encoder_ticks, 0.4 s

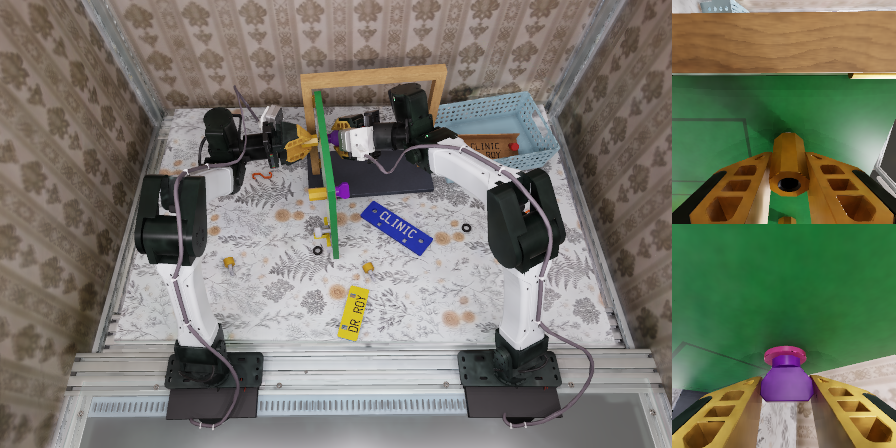R joints 26 116 90 0 -44 -74, 452 40 222, 28 90 -33, 64 8 77, 33. L joints -5 115 69 46 79 -90, 439 109 225, 12 -99 0, 2 0 100, 24. Camera -181 22 950, 49 3 -87, 0 -100 -3
2345,3363,3068,2043,1551,1209,33,1988,3360,2829,2574,2945,1024,24

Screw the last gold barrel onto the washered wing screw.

2345,3363,3068,2043,1551,1209,0,1988,3349,2825,2554,2938,1731,0
